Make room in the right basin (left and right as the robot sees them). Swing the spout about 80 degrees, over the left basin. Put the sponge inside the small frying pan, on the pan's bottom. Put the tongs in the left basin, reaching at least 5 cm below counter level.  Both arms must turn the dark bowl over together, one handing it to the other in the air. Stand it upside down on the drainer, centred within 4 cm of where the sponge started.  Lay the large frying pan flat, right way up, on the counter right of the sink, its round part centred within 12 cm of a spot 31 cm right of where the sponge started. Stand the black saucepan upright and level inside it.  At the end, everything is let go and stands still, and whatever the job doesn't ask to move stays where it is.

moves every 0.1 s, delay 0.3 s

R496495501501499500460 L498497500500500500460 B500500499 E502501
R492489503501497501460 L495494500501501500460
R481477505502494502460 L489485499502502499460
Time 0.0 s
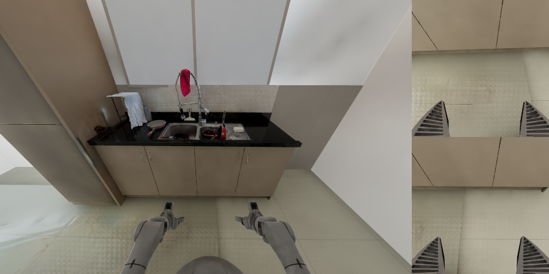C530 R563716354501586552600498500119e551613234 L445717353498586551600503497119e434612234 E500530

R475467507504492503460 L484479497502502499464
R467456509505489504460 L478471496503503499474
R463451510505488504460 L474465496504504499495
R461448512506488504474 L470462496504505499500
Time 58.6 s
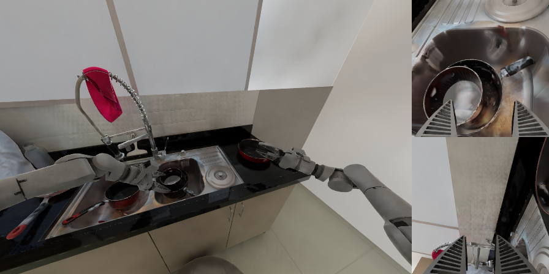C530 R575592387419491558502598518045e609584275 L443641363543579543548521415093e379535254 E500530

hold
hold
hold
L501500499500500500460
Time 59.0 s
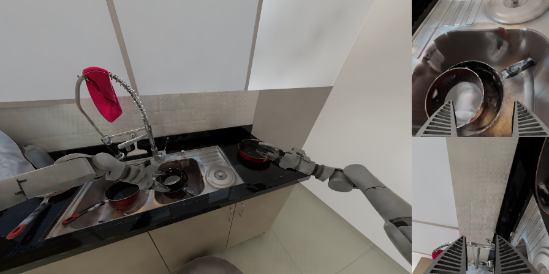C530 R575592387419491558502598518045e609584275 L443641364544579543547521415093e379535254 E500530

L500500499500500500460
L500500499500500500460
L500500500500500500480
L500500500500500500489
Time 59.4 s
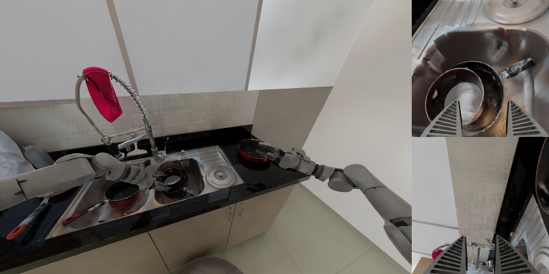C530 R575592387419491558502598518045e609584275 L443641364544579543547521414062e379535254 E500530

hold
hold
hold
L502504502
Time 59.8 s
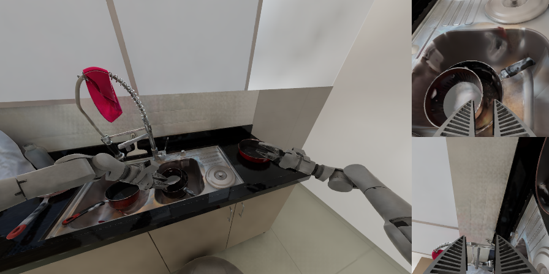C530 R575592387419491558502598518045e609584275 L443641363544579543547521414029e379536254 E500530

L504507505
L509509516e501536505
L513515521e503550508
L518515521
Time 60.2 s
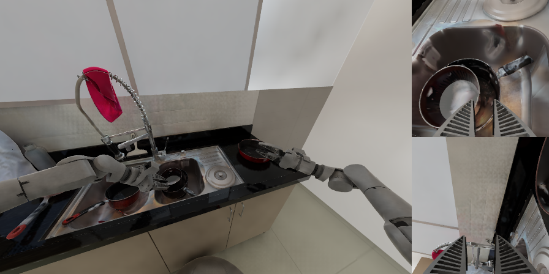C530 R575592387419491558502598518045e609584275 L444644362544579542547520414029e380538255 E500530

L514514521
L511514518
L510514516
L507510511e507519507
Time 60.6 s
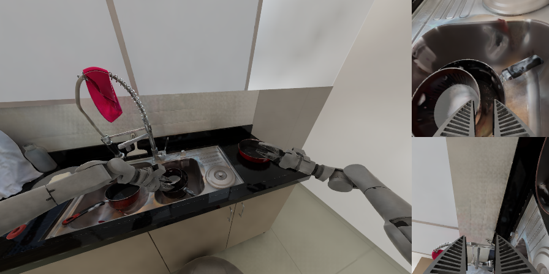C530 R575592387419491558502598518045e609584275 L449652368544579543546521414029e381552258 E500530

L504506508e506514504
L501505503
L499503501
L498502500
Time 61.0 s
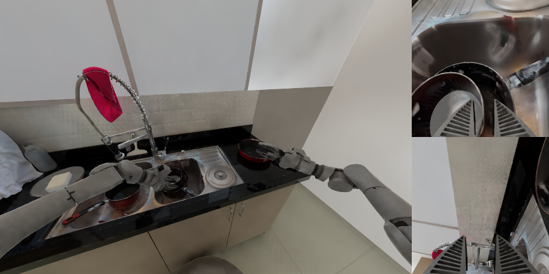C530 R575592387419491558502598518045e609584275 L453657373544579544547522414029e384560262 E500530

L498501500
L498501500
L498502499
L498502499
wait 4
L500500500500500500470
L500500500500500500470
L500500500500500500490
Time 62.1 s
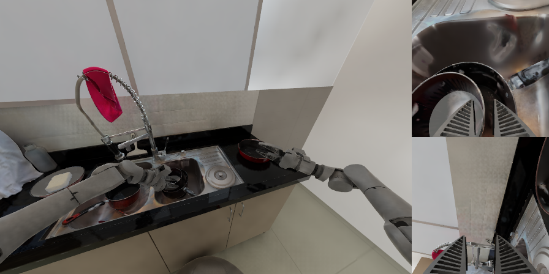C530 R575592387419491558502598518045e609584275 L453657373544579543547521414029e384561262 E500530

L500500500500500500493
L500500500500500500493
L500500500500500500493
hold
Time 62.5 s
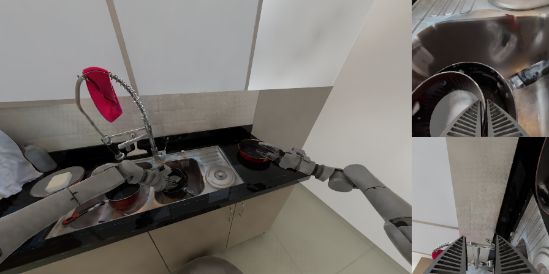C530 R575592387419491558502598518045e609584275 L453657373544579544547521414007e384561262 E500530

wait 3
R500500500500500500540 L501493500
R500500500500500500540 L501486499
R500500500500500500540 L504469498
R500500500500500500540 L505456497
R500500500500500500529e508496495 L505450497
R500500500500500500512e509495494 L506448497500500499493
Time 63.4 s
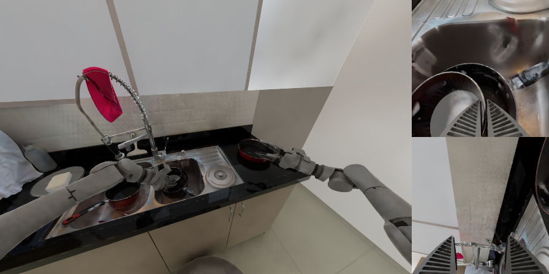C530 R575592387419491558502598518086e610583275 L452653373543579544548521415007e384559262 E500530

R504501502 L510450497501500494494e497496489
L514454496502500490493e498506483
R494500500 L524466490502498481493
R491499499499498501500 L531468489503497474494
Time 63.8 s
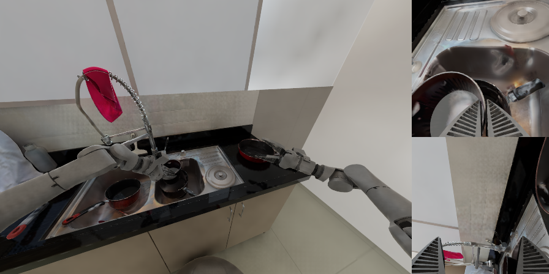C530 R575592387419491558502598518119e611583274 L454633373545578544548521415007e381553259 E500530

R482499498499496501500e505496499 L535473487504497470494
R473496498500495500500e504496500 L535473489504497469494
R466492499501494499500 L534470491504496468494
R455492498500491500500 L533465493505496467494
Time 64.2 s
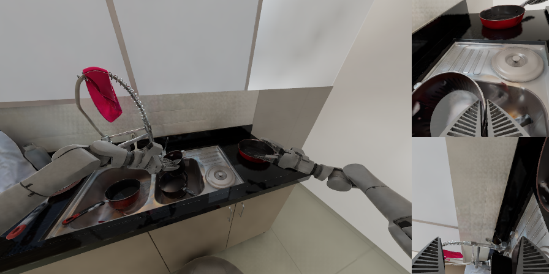C530 R572592387418491557501599517119e611583274 L463615372562560550556511418007e382561249 E500530

R447492496500490501500 L531463495506496467494
R446491497500490501500 L530462495506495467494
R446491496500489502500e492496515 L530461495506495467494
R448490496500490502500e493494516 L528460496506495468494
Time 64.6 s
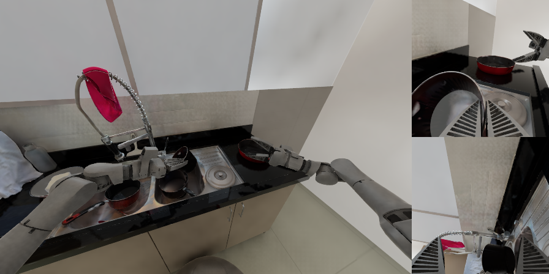C530 R557590387413492548501598517119e609583277 L476603368579525557560490421007e391579236 E500530

R462486501501493501500 L524461497506495469494
R463492499500493501500 L522462497506495471494e553532490
R470496498500494500500 L517468498505496476494
R476497498500496500500 L513474499504496480494
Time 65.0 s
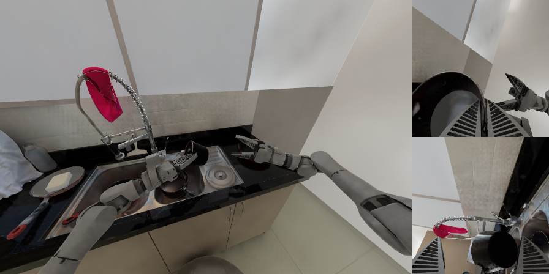C530 R536588385407491536497598517119e605582283 L490589366577485562556470423007e407595229 E500530

R484499499499497501500e503494504 L507482500503497487494
R488499497499498501500e506493502 L502486500502498492494
R501496504 L499491500501499496494
R502499501 L498494500
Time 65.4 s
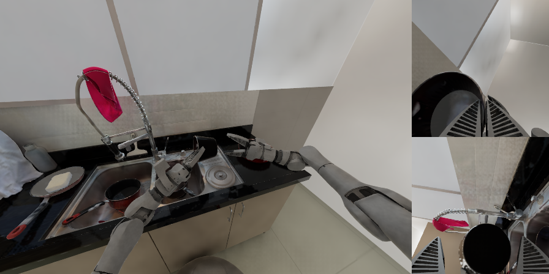C530 R525586384404492528496598517119e601582288 L498579365566460563548458423007e423604226 E500530

R502502500 L498496500
R502502501 L498496500
R501502501 L498496500
R501502500 L498497500
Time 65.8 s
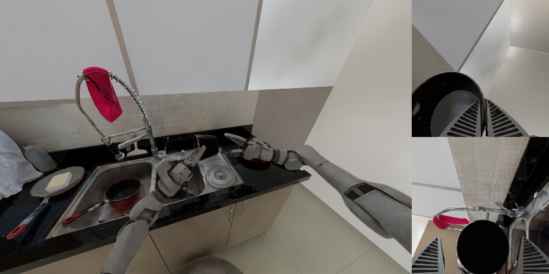C530 R523585384404491527496598518119e602580289 L498577365564456564547456423007e426605226 E500530

L499498500
hold
hold
hold
hold
